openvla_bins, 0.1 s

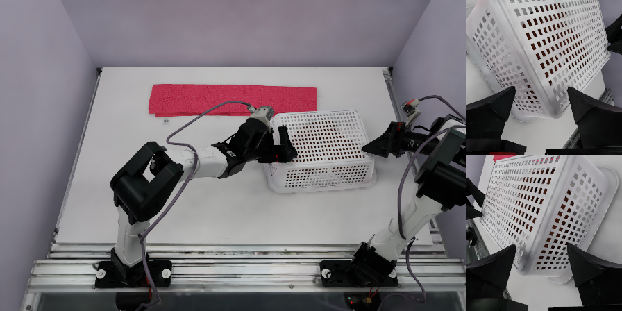R 421 -28 1001, -75 -23 62, 65 -7 76, 83. L 145 -10 991, 68 -21 70, 72 2 -69, 83. Camera 953, 0 -50 -87

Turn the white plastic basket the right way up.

124 129 127 126 124 130 255 132 127 125 129 132 129 255
